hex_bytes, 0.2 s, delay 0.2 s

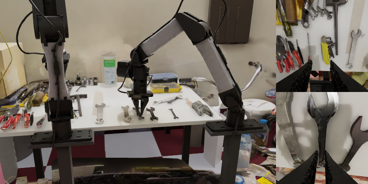R 5 442 1047, -3 99 -11, 98 5 18, 16. L -329 290 1071, -3 98 20, 99 0 13, 39. Camera 456, 0 32 95, 100 0 0

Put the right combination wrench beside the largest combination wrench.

7E780D6C588A84A825A83800800800800800800925
